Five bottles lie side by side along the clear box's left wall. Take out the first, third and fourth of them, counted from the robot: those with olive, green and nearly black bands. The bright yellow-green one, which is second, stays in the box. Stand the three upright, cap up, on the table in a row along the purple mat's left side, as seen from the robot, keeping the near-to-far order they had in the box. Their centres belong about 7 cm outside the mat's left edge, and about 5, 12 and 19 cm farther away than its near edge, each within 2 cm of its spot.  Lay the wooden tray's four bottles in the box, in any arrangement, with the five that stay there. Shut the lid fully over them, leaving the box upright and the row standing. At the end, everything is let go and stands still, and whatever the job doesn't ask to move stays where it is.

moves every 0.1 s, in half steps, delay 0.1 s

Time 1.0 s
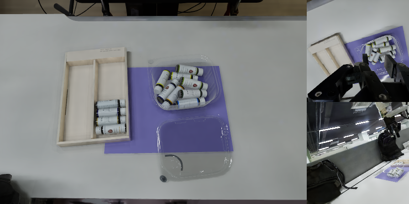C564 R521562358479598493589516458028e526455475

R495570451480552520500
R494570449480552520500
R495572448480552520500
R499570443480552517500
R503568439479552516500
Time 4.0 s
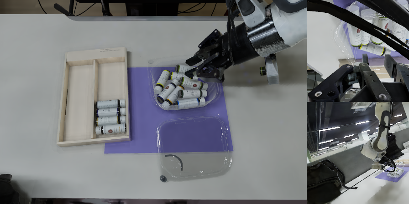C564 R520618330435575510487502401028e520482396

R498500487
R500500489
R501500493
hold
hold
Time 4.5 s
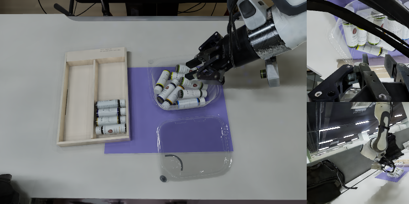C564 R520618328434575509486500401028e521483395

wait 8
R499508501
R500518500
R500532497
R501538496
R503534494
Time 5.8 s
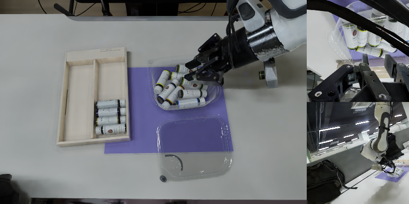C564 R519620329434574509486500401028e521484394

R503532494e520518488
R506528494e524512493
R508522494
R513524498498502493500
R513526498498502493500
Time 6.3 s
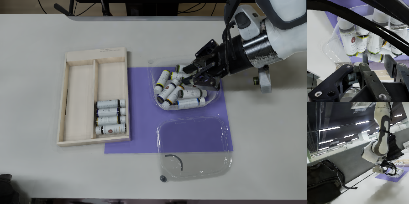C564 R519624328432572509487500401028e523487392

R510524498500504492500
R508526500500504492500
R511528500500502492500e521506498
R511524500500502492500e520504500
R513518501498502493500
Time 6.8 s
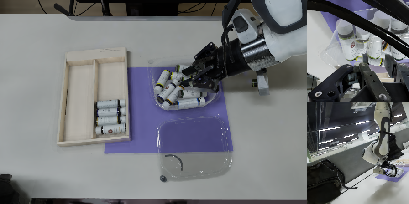C564 R518627328432573509487500401028e524488391

R516512501500502492500
R516510501500502492500
R513510501500504492500
R511510503500504492500
R509508503501502493500
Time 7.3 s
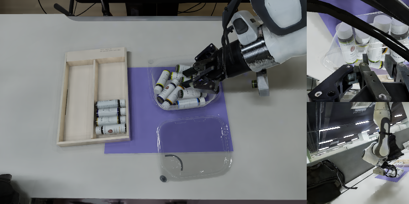C564 R519628328433573509486499401028e526488391

R507504501
R504502501
hold
hold
hold
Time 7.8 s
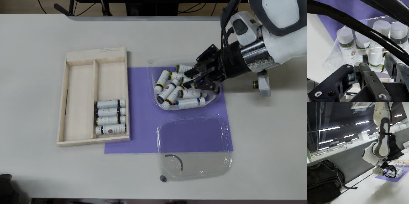C564 R520629328434575509485500401028e526488391

hold
R499498501500500500472
R499498501500500500472
R500498500500500500475
R500498500500500500479
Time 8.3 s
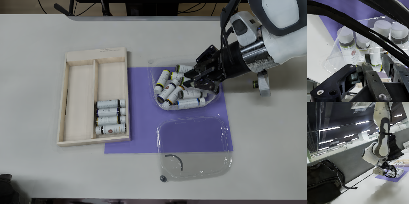C564 R520629328434575510486500401021e526488391

R500498500500500500479
R499498501500500500479
hold
R499490504
R499480507
R499468507
R497456509
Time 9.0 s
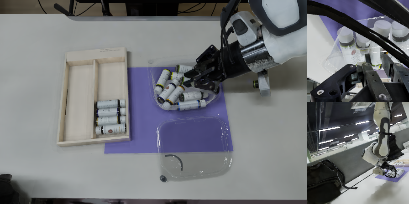C564 R520628328435575510486500401021e526487392

R497440511e509456537
R496428516e510448544
R492416517
R486408517500496506490
R485404519502494507490
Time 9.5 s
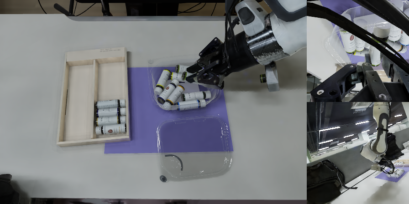C564 R521618327436576509486500401021e527482397

R482402521503494508490
R486426523534460505490
R489450523566426501490
R492472526586406498490
R492486523571424499490
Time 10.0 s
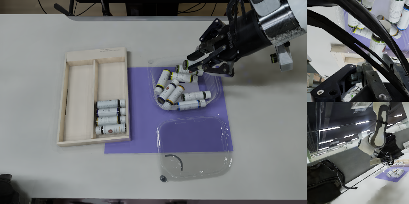C564 R520607327434575507515522404021e527475402

R487490519578418498490
R486490514585406496490
R485488510593396496490e489496503
R485488507574418499490e492496503
R485488507576412499490
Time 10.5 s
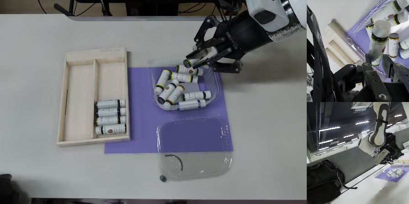C564 R521607329435576508562559448021e525475403

R486488506586402498490
R486488506593394496490
R484488504571418499490
R483490503575412498490
R483492503583402498490
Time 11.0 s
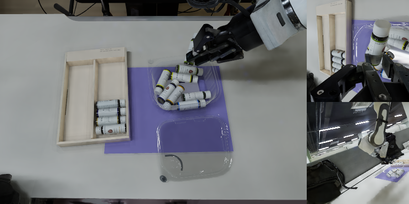C564 R521607329436576509576562519021e523475403

R486494503592392497490
R486494503572416501490
R486496500576412499490
R486496500583402498490
R514494491567416506490
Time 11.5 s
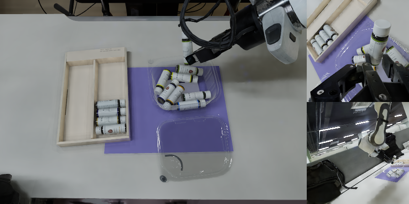C564 R520607330435576509547530583021e522475402

R538494484543436514490
R566492478523452522490
R584492471512460525490e558538470
R586494466507466527490
R587494462505468527490
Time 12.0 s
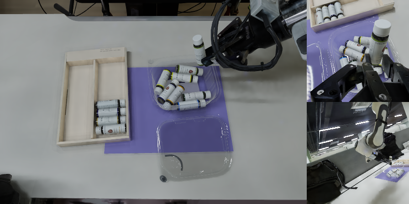C564 R532606330429570501514512598021e526478399

R583494458503468528490
R579494457502470527490
R577498455502470527490
R580502455502468527490
R576504457500470525490
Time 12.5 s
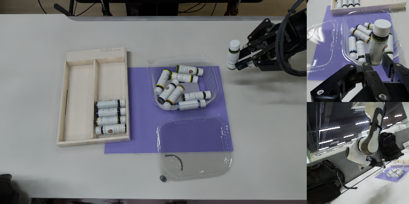C564 R549606326422562488492508599021e537485396

R573522457500470525490
R569536455502468527490
R557542458500472525490
R548558460499474524490
R539568460497476523490
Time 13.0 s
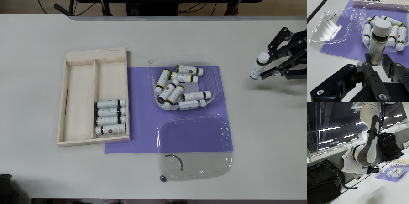C564 R563613323419553475471502596021e547495393

R529564461497480520490
R517562466496488516490
R510554470493492513490
R504546470493496510490
R501532473492496509490
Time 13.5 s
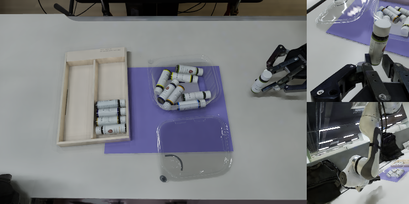C564 R566626320419549468463498593021e553506390

R501526476493498507490e521540495
R503520477492498506490
R504518479492498506490
R507520482492498503490
R505520483493500502490
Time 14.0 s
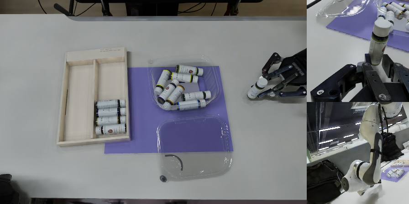C564 R566631319418547468462497592021e556511389

R503522483493500502490
R503522483493500502490
R503518483492500500490
R505512483492498500490
R505506483492498500490
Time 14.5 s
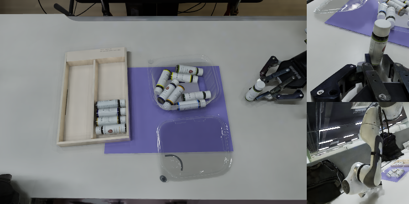C564 R566634319417547468463496593021e556514389

R505502483492498500490
R505502483492498500490
R505502483492498500490
R504502484492498500490
R503504489494500500490
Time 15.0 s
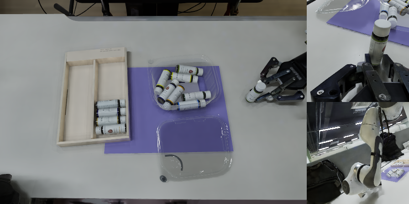C564 R566633318418546467462498592021e557515389

R501504496
hold
hold
hold
R499496501
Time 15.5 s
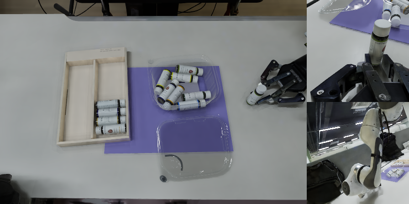C564 R567634317418546466462500592021e557516389

R497496503
R497496503
R497496503
R497496503
R497496503
R497498503500500500515
R497498503500500500515
R499498501500500500515
R499498501500500500508
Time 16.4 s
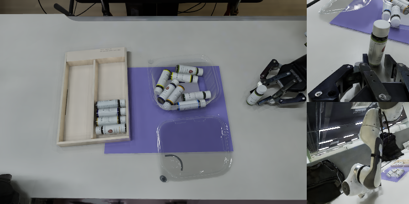C564 R566634317418545466462500592035e557516389

R510488507
R520478511
R530454515499502496500
R538432518496506490500
R538400521493512479500
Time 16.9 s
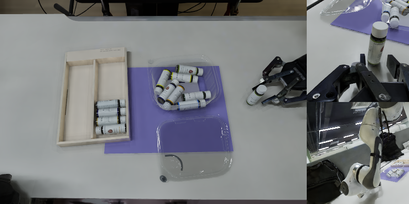C564 R570631317418546465462501592036e556512390

R533378524490518470500
R507368527488522463500
R483368528490524459500
R448394528490522459500
R424420526491520461500
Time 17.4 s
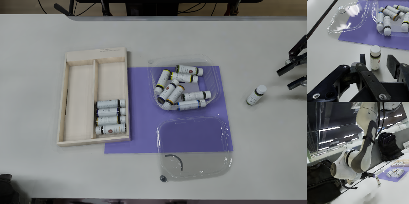C564 R574608318423557471475516596036e551497394

R432458526460542458500
R455484529430566454500
R483500528409582453500e493454535
R502508527427566463500e509470528
R506506520422570463500
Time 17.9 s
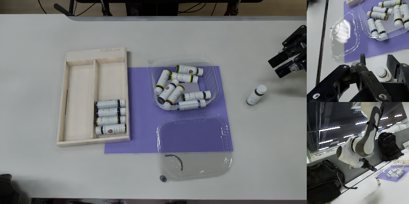C564 R565603320428564473516553583036e542484398

R506502514412580459500
R504500510402590455500
R503498508423570464500
R503498508422574463500
R504500510412582459500
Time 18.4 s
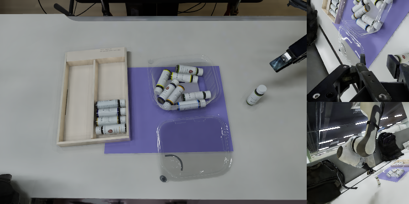C564 R565603320428563473557577528036e545483400

R504500510403590456500
R504500510425570466500
R504500510422574463500
R504502510412582459500
R503502508402590455500
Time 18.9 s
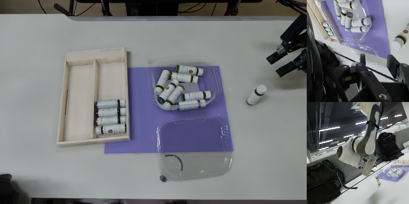C564 R565603320428563473568558454036e547482402

R503502508426568464500
R489506511452548467493
R475512514473530468493
R451516516483526461495
R431520519485526455500
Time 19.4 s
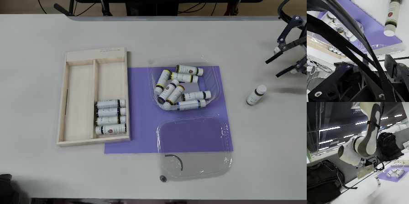C564 R563604320431567473554523419028e545480404

R420520522485526449500
R417520525485526446500
R418520529485526446500
R421518532484526448500
R424516532484526448500
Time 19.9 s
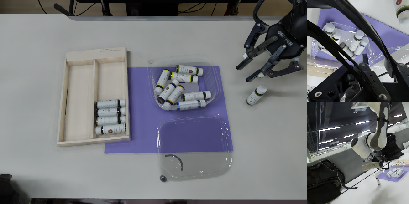C564 R547610320448582475542499409028e534473407

R428516531481526448500
R430514526480524449500
R432514523480522452500
R455508520485516463500
R469514515490512470500
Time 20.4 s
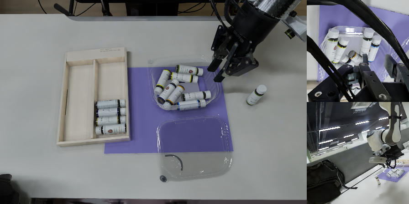C564 R532615323468591473523480405028e525469410

R486518509490508476500
R492522503491506480500e501508490
R496522501494504483500e507510487
R501524499497502486500
R510524496498500490500
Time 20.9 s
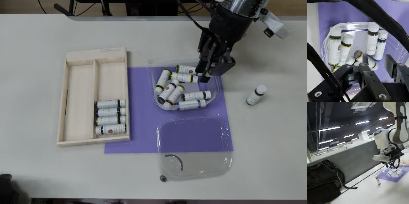C564 R527618324475592471516474405028e522469409

R514524494497498492500
R514524491497498494500
R513524484497498494500
R513524481497498494500
R513520481496496493500e524518481
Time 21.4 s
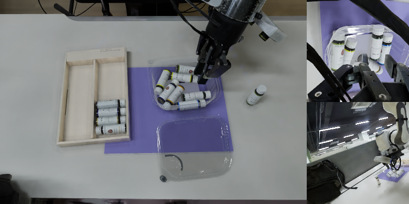C564 R528621325476593472514474404028e524471407

R511514483496496493500e522516486
R511508486497496494500
R513504487497496494500
R513502487497498494500
R513502487497498494500
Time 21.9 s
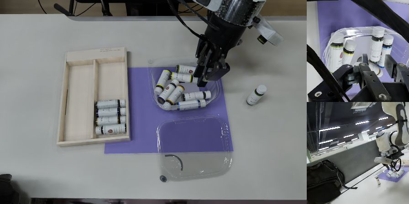C564 R528623324477593470515473405028e526473405

R510504490
R507504493
R504504496
hold
hold
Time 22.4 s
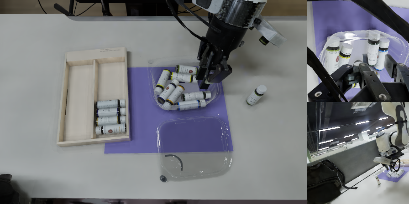C564 R529623322479593470515472405028e526473404

hold
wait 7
R499508499
R500516494
R500528492
R503536489
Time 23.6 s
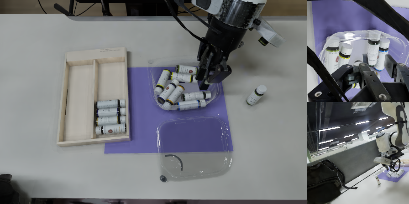C564 R529624322479593469515472405028e527474404

R504534487501502501500e534528477
R504534487e539530477
R506530489
R508524491
R506524491
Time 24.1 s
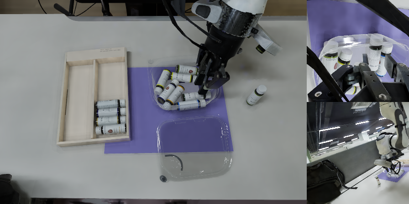C564 R529629321477592469516472405028e531478401

R503524491e534524488
R500520492e537522491
R501520493
R503522494
R500518494
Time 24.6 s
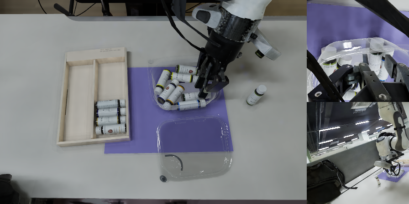C564 R530631320477592469514472405028e536480400

R497514494e518514493
R497510494e514510494
R499508496
R501506499
R500506500
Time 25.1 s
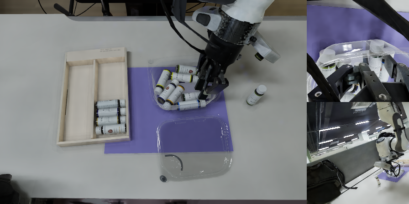C564 R530632320478593469513472405028e538482399

R497506500
R499504501
R499504501
R497504503
R499504504
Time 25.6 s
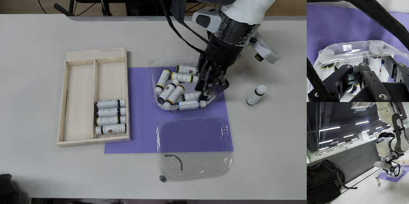C564 R530632319478593470514472405028e538482399

R499504504
R499504504
R499502504
R499502504
R500502503
R500502503500500500471
R500502503500500500471
R499504504500500500475
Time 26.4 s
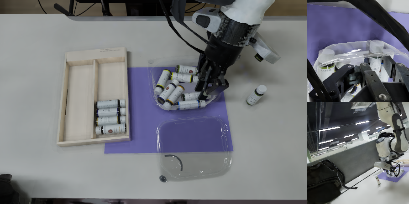C564 R530633319478593470515472405021e539482399

R500504503500500500479
R500504503500500500479
R500502503500500500479
R500502503
R500502503
R500502503
R500502503
R500502503
R500502503
R500502503
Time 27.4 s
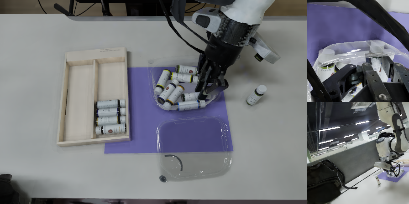C564 R530633319478593469515472405020e539482399

R500502503
R500502503
R499492507
R499482510
R499468513
R497456517
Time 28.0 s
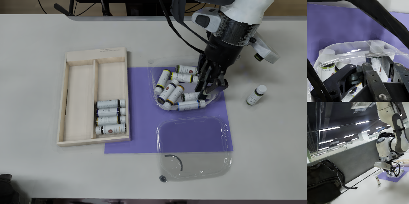C564 R530633320478593469515472405020e539481399

R497436517e482446547
R497416514e475434560
R494388506
R492368503
R490346502502498507490
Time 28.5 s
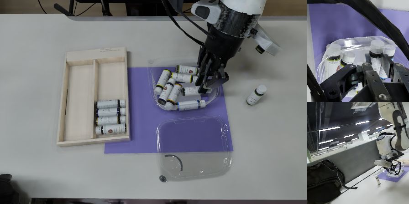C564 R529626322479593470514472405020e536476405

R492330506504496510490
R493330507504494513490
R494336511504492513490
R495378514516450521490
R495416517530408532490
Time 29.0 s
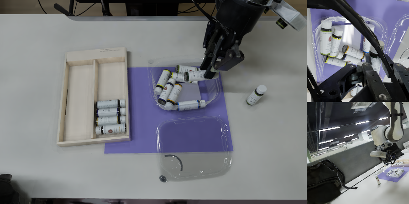C564 R529604320473591470522475406020e530465417

R492448517537382539490
R490464513533402532490
R490468507533394535490
R494464503536386538490
R494462500529408531490
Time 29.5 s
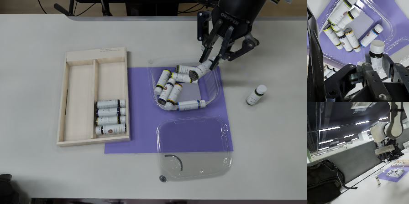C564 R529602322474592471579503439020e527462421

R494462500530398535490
R493460499533388538490
R493460499527408532490
R490458496529398536490
R490458496532388539490
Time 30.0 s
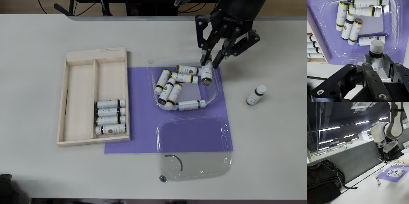C564 R529603323474592472597526498020e526462420

R491456494524408532490
R490456493527398535490
R489456492533382541490
R489454492536368546490
R487454490527396538490
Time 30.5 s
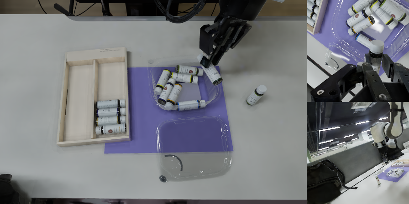C564 R529603324475593472568537563020e525462420

R500452483520430534490
R512452476515458534490
R532452464513468541490
R550454454513472547490
R562460445515472551490
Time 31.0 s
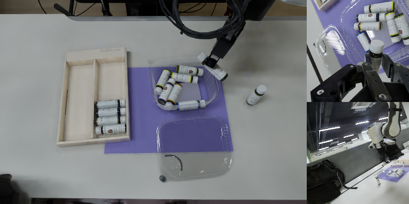C564 R533601323465590475536538585020e527464419

R567466440513474552490
R567470437515474554490
R564470434516476552490
R566470433518476554490
R566468433518476554490
